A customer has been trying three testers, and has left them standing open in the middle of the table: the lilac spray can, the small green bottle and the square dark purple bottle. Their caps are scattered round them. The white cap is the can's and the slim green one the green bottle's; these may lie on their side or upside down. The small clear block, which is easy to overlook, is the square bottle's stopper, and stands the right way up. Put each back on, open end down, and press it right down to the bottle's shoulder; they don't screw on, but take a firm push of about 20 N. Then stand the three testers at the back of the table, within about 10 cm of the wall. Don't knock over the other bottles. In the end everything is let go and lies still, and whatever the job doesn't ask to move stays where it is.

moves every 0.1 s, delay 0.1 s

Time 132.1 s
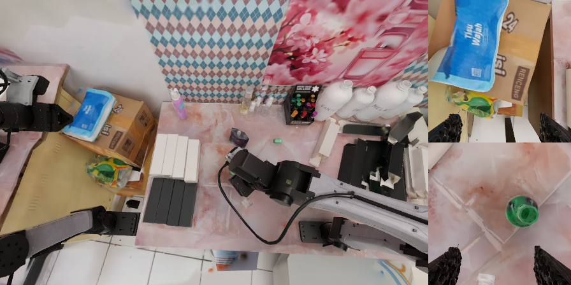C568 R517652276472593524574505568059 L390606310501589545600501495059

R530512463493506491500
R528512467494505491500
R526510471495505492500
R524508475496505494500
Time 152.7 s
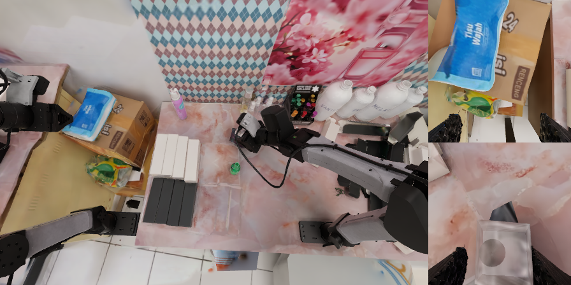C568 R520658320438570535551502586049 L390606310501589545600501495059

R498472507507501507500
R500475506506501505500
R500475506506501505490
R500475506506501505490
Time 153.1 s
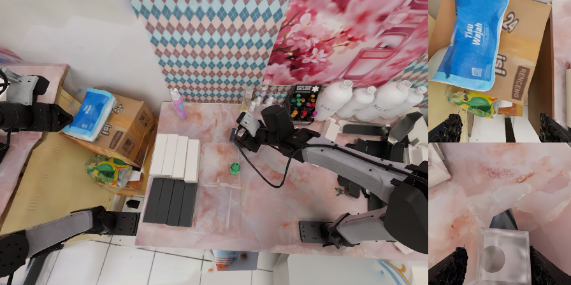C568 R519657320437569535551502586046 L390606310501589545600501495059

R500475506506501505494
R500476506506501505500
R500478505506501505500
R499486504504501504500
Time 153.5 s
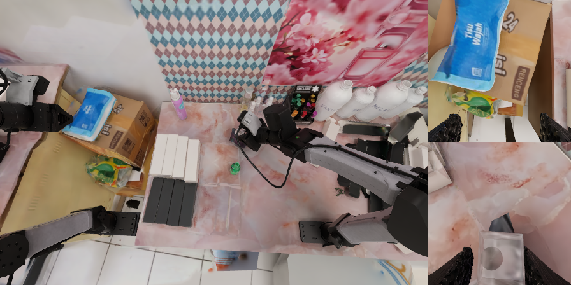C568 R520653321436567538551500586040 L390606310501589545600501495059

R498494503502500503490
R498499502501500501490
R499501501500500501495
R499502501
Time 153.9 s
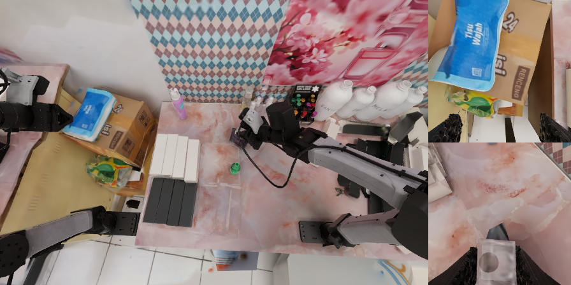C568 R519651322435564540552500586031 L390606310501589545600501495059

R499502500
R499502500
R500502500500500499469
R500503500500500499469
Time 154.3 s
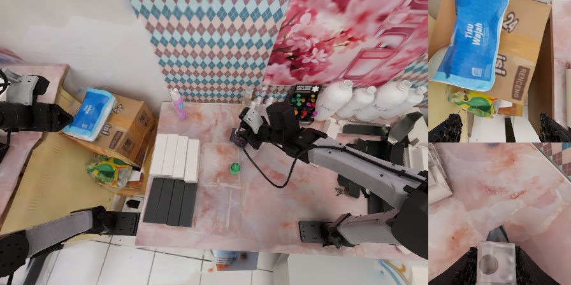C568 R519650322434564540552500586025 L390606310501589545600501495059

R500503500500500499475
R500503500500500499476
R500503500500500499476
R500503500
R500502500
R500502500
R500502500
R500502500
R500502500
R500502500
R500502500
R500502500
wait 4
R501495497498500499490
R502489495497500498490
R500479496499500499490
R498468498500500500490
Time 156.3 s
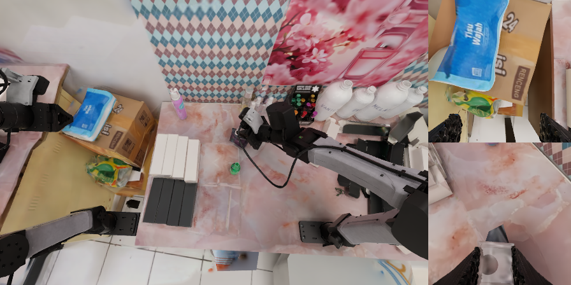C568 R520650322435565539552500585025 L390606310501589545600501495059

R498469499
R497469500503499502490
R496470501504499503490
R495470501505499504490
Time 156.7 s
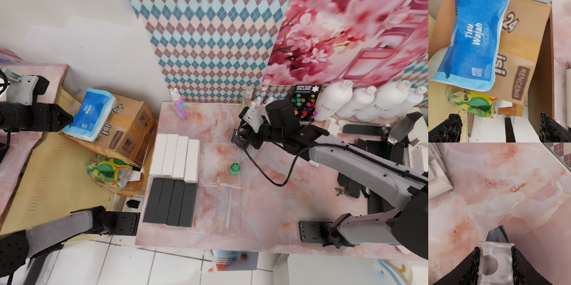C568 R520650321437568538553502585025 L390606310501589545600501495059

R495470502505499504490
R495470502505499504490
R495471502506499504490
R495473503506499505490
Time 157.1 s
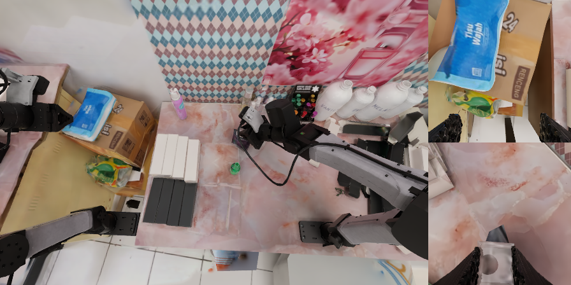C568 R520649321437569537552502585025 L390606310501589545600501495059

R496478503506499504490
R497486503504500503490
R497495503
R498499502
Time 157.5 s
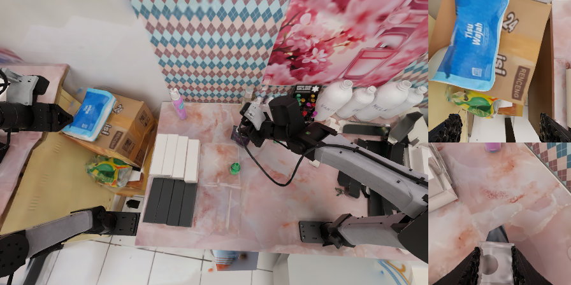C568 R520643321435565540552500585025 L390606310501589545600501495059

R498499502
R498499502
R498500502
R499500502
hold
R500502501
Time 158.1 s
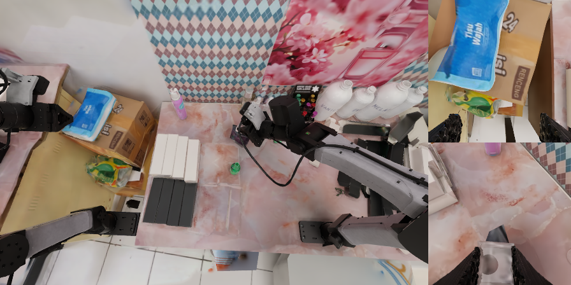C568 R519642321435564540552499585025 L390606310501589545600501495059

R500503500
R501503500
R501504500
R496500504498500499490
R490496509497500498490
R479494518
